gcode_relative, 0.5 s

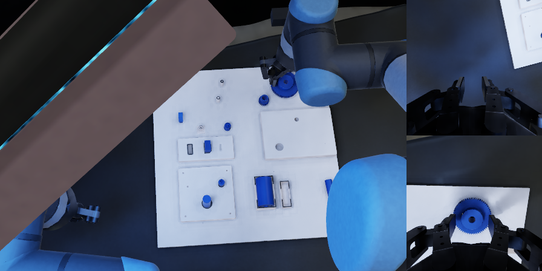R 596 -249 42, 0 0 -100, -23 -97 0, 48. L 407 226 198, 9 -4 -100, -46 -89 0, 27. Camera 186 61 1058, 31 -9 -94, -29 -96 0

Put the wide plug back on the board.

T1 G91 G1 X-21.6 Y46.4 Z25.6 A-0.1 B-0.1 C0.0 S27.3
T2 G91 G1 X0.0 Y0.0 Z0.0 A0.0 B0.0 C0.0 S26.9
